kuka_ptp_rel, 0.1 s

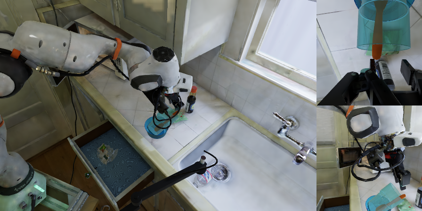R joints -41 18 -4 -104 17 138 -22, 522 -470 156, 31 -6 -95, 54 83 12, 45. Camera -113 -658 827, 64 27 -72, 40 -92 1

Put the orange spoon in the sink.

PTP_REL {A1 -0.23, A2 0.63, A3 0.00, A4 0.58, A5 0.08, A6 -0.34, A7 -0.29}
GRIP(44.7)
